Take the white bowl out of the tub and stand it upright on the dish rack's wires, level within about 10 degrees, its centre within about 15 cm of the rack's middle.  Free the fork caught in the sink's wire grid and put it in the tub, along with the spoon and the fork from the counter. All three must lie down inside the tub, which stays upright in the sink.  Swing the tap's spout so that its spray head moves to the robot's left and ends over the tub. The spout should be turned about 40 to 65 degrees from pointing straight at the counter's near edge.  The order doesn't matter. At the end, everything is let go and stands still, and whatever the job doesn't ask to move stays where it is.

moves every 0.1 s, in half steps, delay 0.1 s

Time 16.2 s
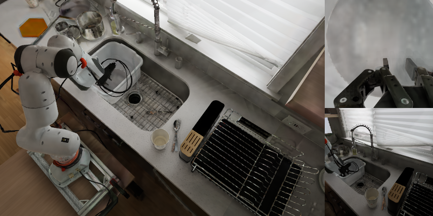C563 R409803447524596516448526419023e395651369

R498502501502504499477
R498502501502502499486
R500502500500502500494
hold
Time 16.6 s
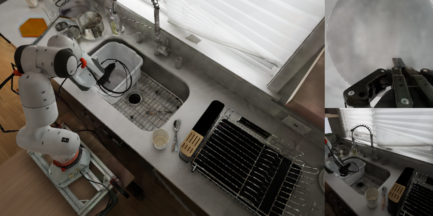C563 R409803447524596517447527420000e395651369

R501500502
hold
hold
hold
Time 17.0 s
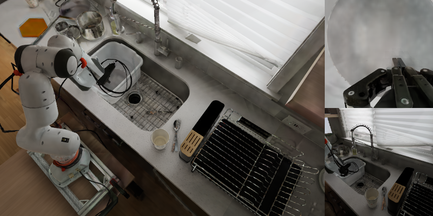C563 R409803448524596517447528420000e395651369

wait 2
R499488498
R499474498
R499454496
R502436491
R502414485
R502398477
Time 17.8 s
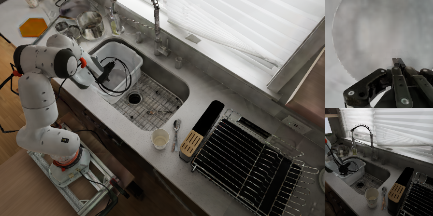C563 R408798450524595518445528421000e395649366

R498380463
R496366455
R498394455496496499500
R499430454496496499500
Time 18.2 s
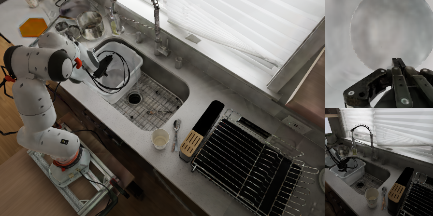C563 R408782451524595518445529422000e395642358

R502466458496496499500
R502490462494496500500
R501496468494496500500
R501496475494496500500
